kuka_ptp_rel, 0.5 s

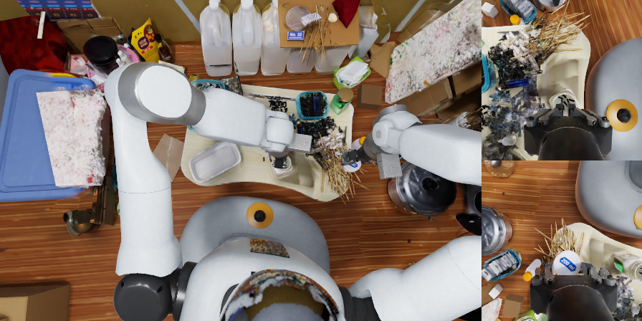R joints -106 -66 36 113 -30 32 -7, 382 -263 168, 0 0 -100, -25 97 0, 56. L joints 131 83 -72 -104 -92 30 12, 369 -56 107, -1 -21 -98, -100 6 0, 10. Camera 112 54 1128, 23 3 -97, 13 -99 0

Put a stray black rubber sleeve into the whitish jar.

R: GRIP(15.4)
L: PTP_REL {A1 -4.96, A2 -5.08, A3 0.51, A4 -3.06, A5 -1.80, A6 1.56, A7 1.64}
L: GRIP(10.3)
